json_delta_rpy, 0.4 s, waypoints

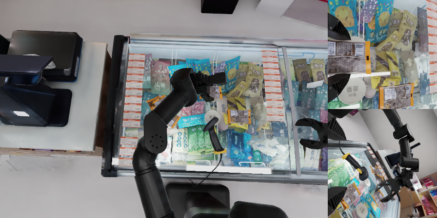R 386 -297 191, 8 98 -19, 88 -16 -45, 86. L 597 22 42, 5 -52 -85, -100 -3 -4, 66. Camera 237 247 1078, 24 1 -97, 4 -100 0

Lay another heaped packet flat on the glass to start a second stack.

{"right": {"position": {"x": 0.0, "y": 0.0, "z": -0.1}, "rotation": {"roll": 0.0, "pitch": 0.1, "yaw": 0.0}}, "left": {"position": {"x": 3.7, "y": -1.8, "z": -29.5}, "rotation": {"roll": 0.1, "pitch": 0.3, "yaw": -1.1}, "grip": 0.59}}
